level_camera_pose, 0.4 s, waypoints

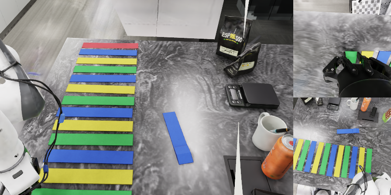R -315 695 307, 0 100 2, 0 -2 100, 49. Camera 711, 1 70 72, 100 -1 0
R421674327500600502500498600049

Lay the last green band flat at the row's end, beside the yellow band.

R421674327500600500499500600067
